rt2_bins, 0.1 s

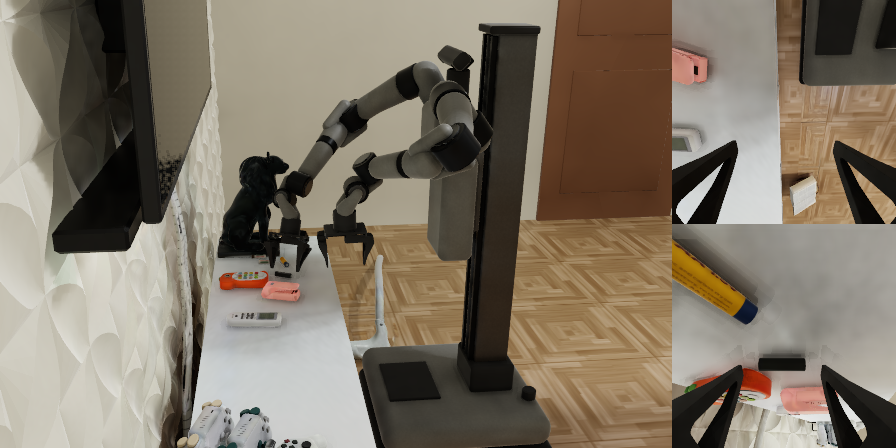R 441 -39 29, 17 37 -91, -90 43 0, 75. L 296 173 126, -3 -1 -100, -100 1 3, 89. Camera 497 1795 823, -10 -93 -34, -99 11 0

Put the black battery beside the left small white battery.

0 129 129 126 128 128 128 41 128 128 128 128 128 128 2
